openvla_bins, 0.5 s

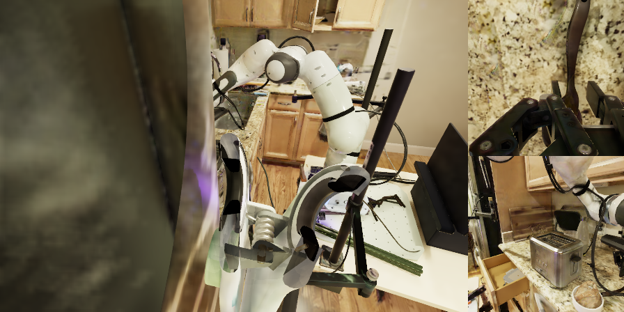R -155 -103 1324, 0 82 57, -54 48 -69, 34. Camera 759, 0 -82 -57

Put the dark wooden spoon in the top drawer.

128 128 129 128 128 128 98
